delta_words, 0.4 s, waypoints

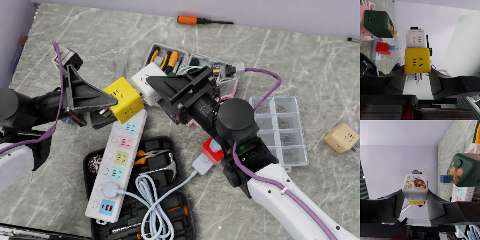R -48 527 239, -67 9 74, 5 100 -8, 58. L -131 527 198, 96 -7 26, -9 -99 7, 60. Camera 787, 0 95 30, 100 0 0

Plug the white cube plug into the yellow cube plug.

R left 24 up 1 near 25 ccw 5 close 14 L right 1 up 1 away 10 tipnear 1 ccw 2 tipright 1 close 16
